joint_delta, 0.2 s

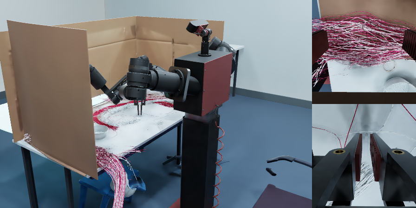R joints -49 100 106 -84 -2 117 66, 497 -157 30, 1 0 -100, -77 -64 -1, 10. L joints 6 106 -140 -105 86 142 -32, 372 477 193, -1 3 -100, 100 2 -1, 86. Camera -817 1438 848, 56 -76 -34, -81 -59 0

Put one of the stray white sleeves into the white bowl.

R498488487501517499509502
